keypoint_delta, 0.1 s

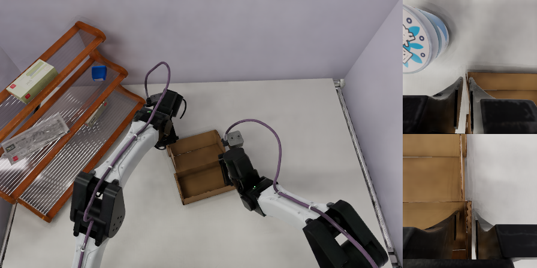R 102 896 346, -19 67 72, 96 -5 29, 27. L -111 881 431, -11 91 41, 95 -2 31, 13. Camera 918, 1 89 46, 100 -1 0

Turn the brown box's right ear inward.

R500500500496500499504500502 L500502499492501497507500502
